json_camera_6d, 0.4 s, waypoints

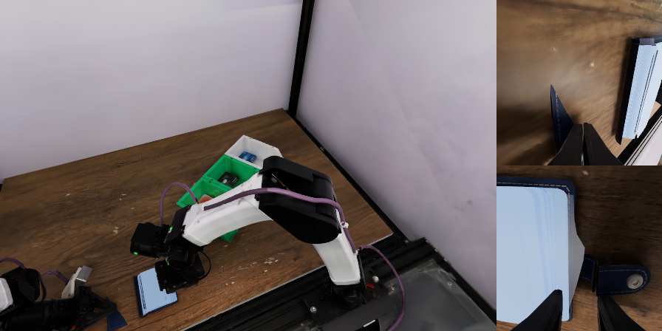R -174 301 669, -22 75 63, 88 -13 46, 24. L -327 339 638, 64 27 72, 63 -71 -30, 0. Camera 707, 0 -70 -72
{"right": {"position": [-0.174, 0.301, 0.669], "rotation": [-0.432, -0.648, 0.627, 0.875, -0.134, 0.464], "gripper": 0.024}, "left": {"position": [-0.327, 0.339, 0.638], "rotation": [-0.432, -0.645, 0.630, 0.632, -0.715, -0.298], "gripper": 0.000}}

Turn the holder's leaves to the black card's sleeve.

{"right": {"position": [-0.172, 0.302, 0.672], "rotation": [-0.441, -0.644, 0.626, 0.863, -0.111, 0.493], "gripper": 0.024}, "left": {"position": [-0.326, 0.341, 0.637], "rotation": [-0.428, -0.633, 0.645, 0.637, -0.718, -0.281], "gripper": 0.000}}
